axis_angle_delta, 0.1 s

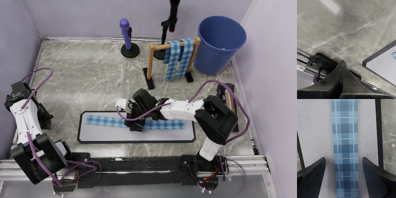R 183 27 33, 2 66 -75, 100 -7 -3, 70. L 125 388 92, 11 11 -99, 70 -72 0, 0. Camera -217 -6 980, 49 -4 -87, 1 -100 6

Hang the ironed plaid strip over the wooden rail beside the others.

right position: 0.5 1.7 1.4; rotation: 0.91 -0.24 0.35 3.9; gripper: 7.0
